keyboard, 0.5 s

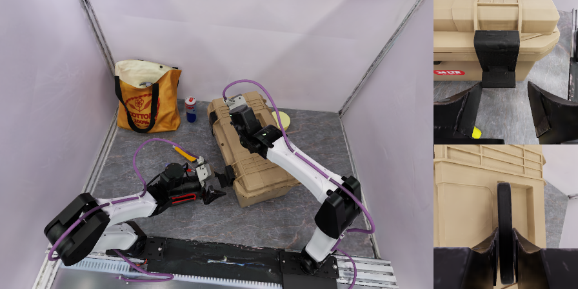R 142 707 534, 7 56 83, 87 -44 23, 18. L 33 802 358, 95 18 27, 28 -2 -96, 69. Camera 953, 2 84 55, 100 -3 0

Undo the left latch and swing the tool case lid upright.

R> x15 L> a61 f24 w23 k1 e1 j1 x1
